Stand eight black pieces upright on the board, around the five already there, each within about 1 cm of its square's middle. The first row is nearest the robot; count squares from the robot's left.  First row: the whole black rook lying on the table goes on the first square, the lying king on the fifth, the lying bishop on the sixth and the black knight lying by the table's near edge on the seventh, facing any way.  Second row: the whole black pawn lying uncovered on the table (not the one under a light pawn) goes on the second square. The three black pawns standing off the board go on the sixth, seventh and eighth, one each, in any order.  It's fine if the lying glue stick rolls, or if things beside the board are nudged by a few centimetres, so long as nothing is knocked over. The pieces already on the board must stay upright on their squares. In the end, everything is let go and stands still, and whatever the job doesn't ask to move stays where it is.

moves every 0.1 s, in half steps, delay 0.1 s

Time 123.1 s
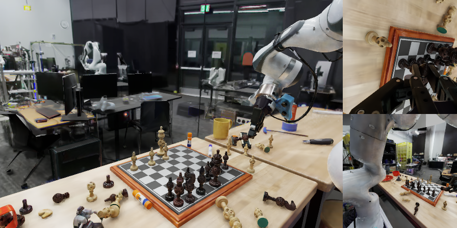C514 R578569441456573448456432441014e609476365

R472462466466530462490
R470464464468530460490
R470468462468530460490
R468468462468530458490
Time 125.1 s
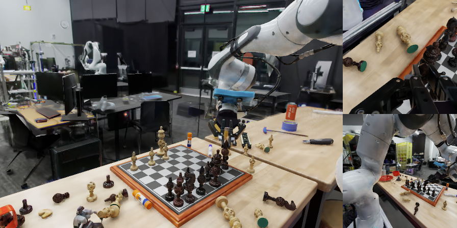C514 R548572416483559421402498520014e592478368

R496540482500506496490
R496534484500504496490
R496526486502504496490
R494524486
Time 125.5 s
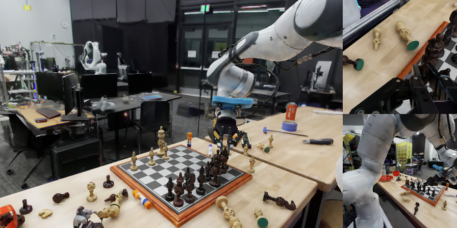C514 R548577415483559421402499521014e592479370

R494522486
R494522486
R496524486
R496522486
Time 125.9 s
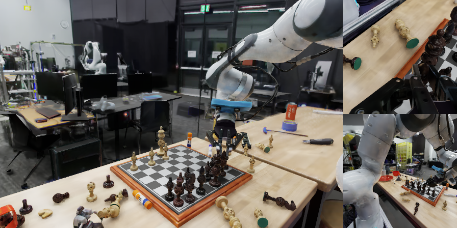C514 R547580414483559421402499521014e591479370

R498516488
R500512490
R500508490
R500506492
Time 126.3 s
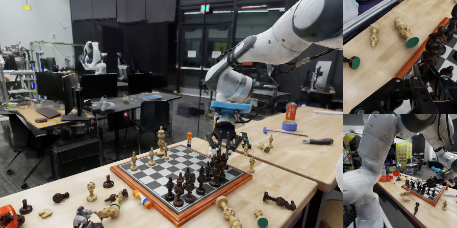C514 R547581414483559421402499521014e591479370

R500506492
R500504492
R500500492
R500498494
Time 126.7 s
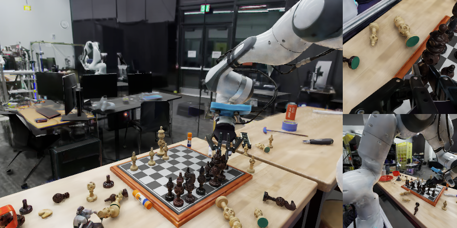C514 R547582413483559421402500521014e591479370

R500494496
R500492496
R500494498
R498496498
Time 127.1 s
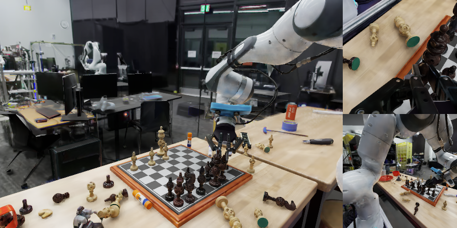C514 R547582413483560422402500522014e591479370

hold
hold
hold
hold
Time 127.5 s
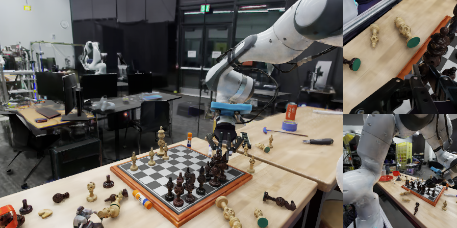C514 R547582413483560422402500522014e591478369

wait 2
R498504502
R498508502
R498508502
R498508502
R498506502498500502514
R498506502498500502509
R498504502498500502509
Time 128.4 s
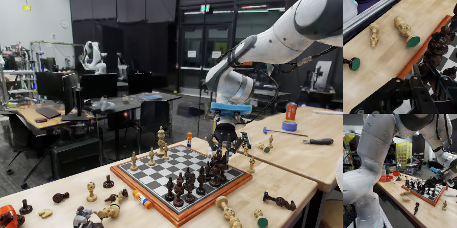C514 R547582412483560422402501522018e591478369

R498504502
R504484508502494504500
R512464514506490506500
R526444518516478508500
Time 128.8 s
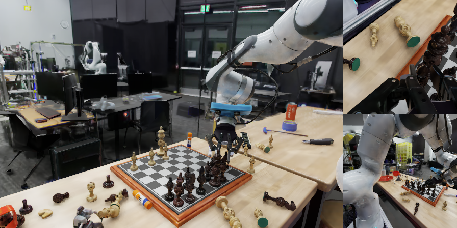C514 R547582413483561422402500522023e591478368

R540424518522466510500
R558422504526456510500
R568428492528452510500
R574448476526450510500
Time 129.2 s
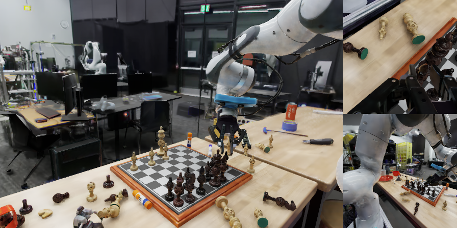C514 R551575416489568427401493508023e591474364

R578466462524450510500
R578486456524450508500
R576500454526448508500
R572510452526448506500
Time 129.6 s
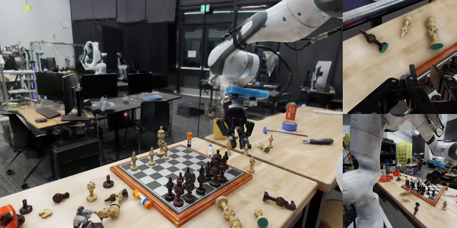C514 R559570413501576435402488484023e591468354

R570512450524446504500
R566516450524446504519
R564518452522444502519
R562520452522444502516
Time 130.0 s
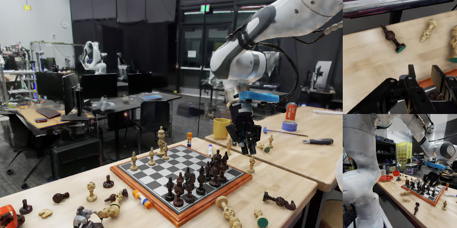C514 R567574407513582445409487460030e590463342

R560524452520444500507
R556530452520442498500
R552534454518442496500
R546538454518442496500
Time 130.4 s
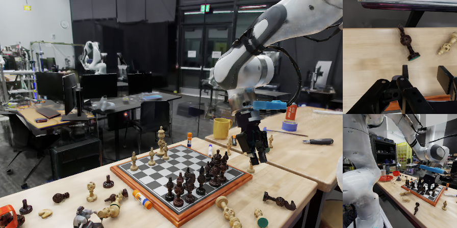C514 R573579401524587456423490437042e589461331

R540536458516446494500
R534528466512456494500
R530522474510464494500
R526516482508470496500
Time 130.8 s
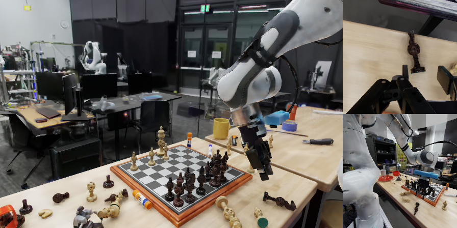C514 R577586394534588468438495422042e588460322

R524512488508474496500
R520506492506478496500
R518504494506480496500
R514502496506482496500
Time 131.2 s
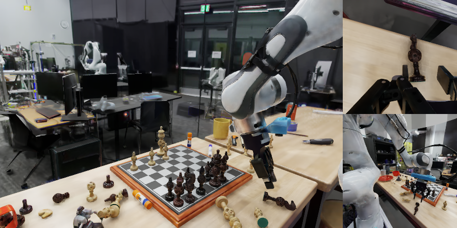C514 R579590391537589472445497416042e588459319

R514502498506482496500
R514502498506482496500
R512498500504484496500
R512492502504488498500
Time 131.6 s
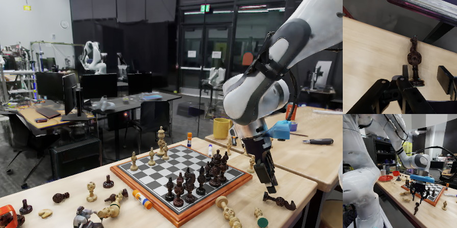C514 R580593389539589475449498414042e588459318

R510488506504490498500
R508486508504490498500
R508486510504490498500
R508486510504490498500
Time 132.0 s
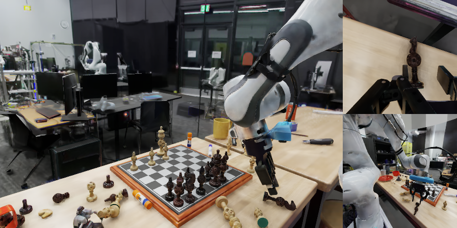C514 R581593389539589475450498413042e588459317

R506488506504492498500
R504492504502494498500
R504496502
hold
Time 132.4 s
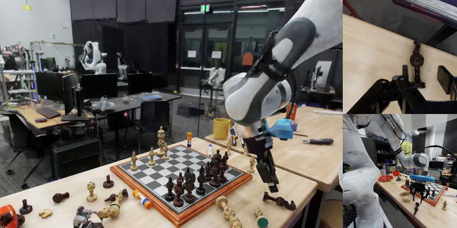C514 R581591390541589478453500412042e588459315

hold
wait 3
R510524494
R522546488500504500500
R526556486
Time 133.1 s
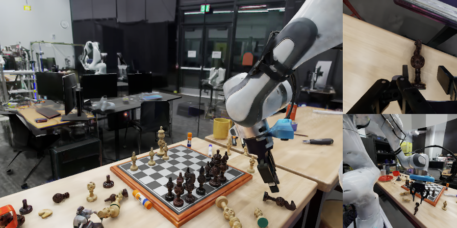C514 R582592390541589479454500411042e588459315

R524558486
R516548490
R510540492498506500500
R506532496500506500500
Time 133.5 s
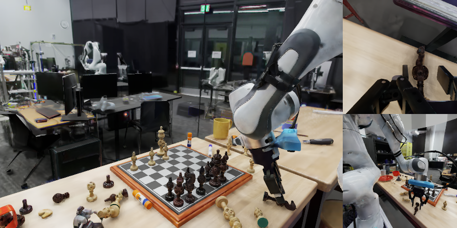C514 R586599387541589479455500411042e588459317

R506526498500506500500
R504520500500506498500
R502514500500506498500
R498510502500506500500
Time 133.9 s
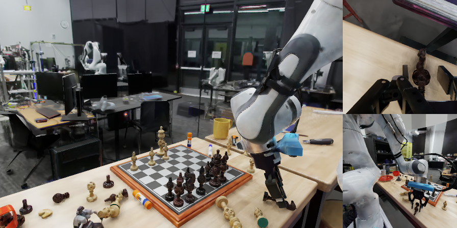C514 R587602387541589479455500411042e588459320

R498508502500506500500
R498508502500506500500
R498508502500506500500
R498508502
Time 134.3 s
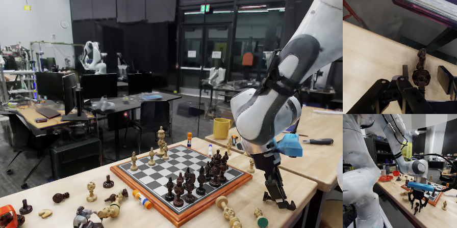C514 R587602386541589478454500411042e588459320

R498504504
R498502504500502500460
R498498506500500500460
R496496506500500500460
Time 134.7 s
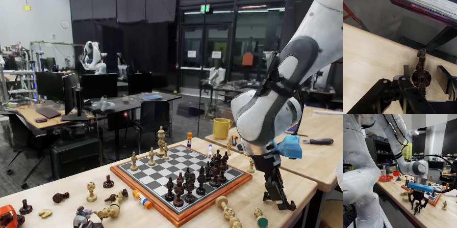C514 R587603386540589478452500412034e588460321

R496496504500500500470
R498496502500500498475
R498496500500500498475
R486482512500502500475
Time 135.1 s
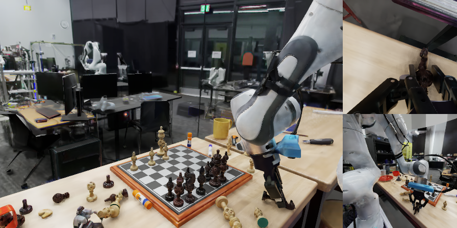C514 R587603387540589478452500412025e588460322

R472468524500506500490
R452442546502518502490
R436424560502530504490
R426412568504540508490
